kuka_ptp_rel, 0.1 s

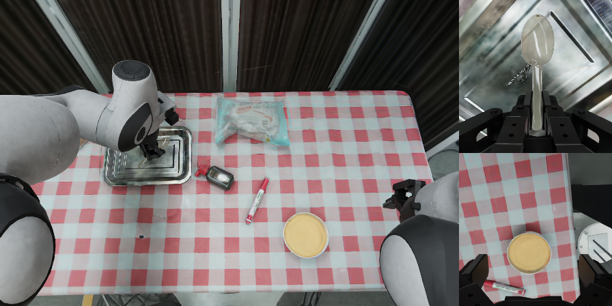R joints 1 -41 0 -154 1 113 46, 327 -241 297, -1 1 -100, -100 0 1, 85. L joints 25 21 -19 -129 20 138 -21, 497 315 54, -16 10 -98, -55 -83 0, 8. Camera 201 36 882, 37 6 -93, 15 -99 0

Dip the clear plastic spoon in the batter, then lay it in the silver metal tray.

L: PTP_REL {A1 -0.15, A2 0.34, A3 0.18, A4 0.06, A5 0.19, A6 0.25, A7 -0.17}
L: GRIP(0.0)
